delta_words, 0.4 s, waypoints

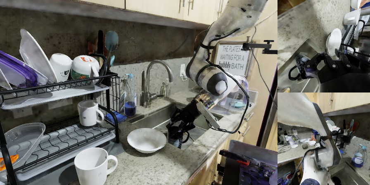R 158 389 669, -71 70 -6, -69 -71 -9, 41. Camera 470, 0 30 95, 100 -2 0

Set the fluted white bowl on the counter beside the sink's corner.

R right 20 up 36 near 8 tipleft 1 open 48
